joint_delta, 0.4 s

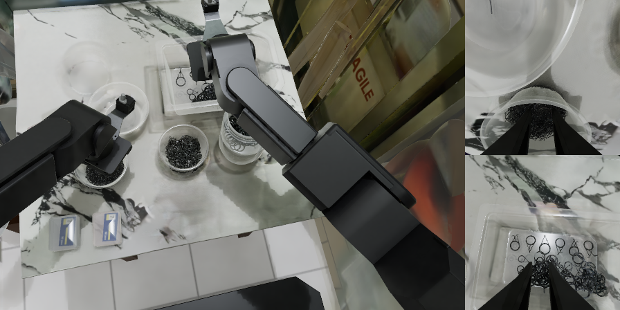R joints -48 -2 42 -59 -23 -34 68, 627 -32 113, 55 1 -84, 4 -100 1, 19. L joints 66 -34 -96 76 77 6 -67, 483 196 29, 0 0 -100, -63 -78 0, 24. Camera 215 79 718, 32 -17 -93, -21 -97 10

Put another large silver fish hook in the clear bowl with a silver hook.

R500500500500500500500499 L499502499502499499501491
